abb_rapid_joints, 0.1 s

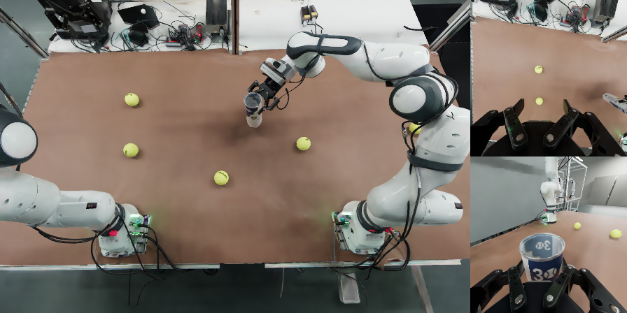R joints -7 43 40 -94 37 108 -120, 454 -60 213, -60 66 -45, 75 66 -1, 74. L joints 0 0 -2 -87 -2 90 -9, 564 507 499, 3 -4 -100, 13 -99 5, 85. Camera -97 16 1065, 35 0 -94, -1 -100 -1
T_ROB_R: MoveAbsJ [-6.7,42.6,39.8,-93.7,37.1,107.9,-120.0], vmax, fine, tool0;
T_ROB_R: g_MoveTo 74.4;
T_ROB_L: MoveAbsJ [0.2,-0.1,-2.2,-86.9,-2.3,90.1,-9.4], vmax, fine, tool0;
T_ROB_L: g_MoveTo 85.2;

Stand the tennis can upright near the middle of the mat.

T_ROB_R: MoveAbsJ [-2.4,52.4,40.7,-86.2,37.4,106.9,-122.0], vmax, fine, tool0;
T_ROB_R: g_MoveTo 34.9;
